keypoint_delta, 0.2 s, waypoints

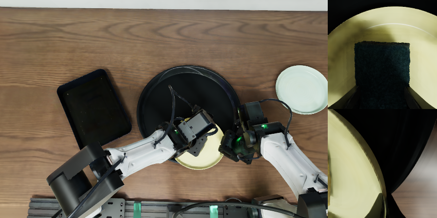R 182 871 149, -33 94 -2, 86 29 -43, 3. L 88 867 195, 32 92 24, 81 -14 -57, 40. Camera 915, -1 95 32, 100 1 0

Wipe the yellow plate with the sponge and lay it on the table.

R501499500504501499496499503 L494446497483496530549487485
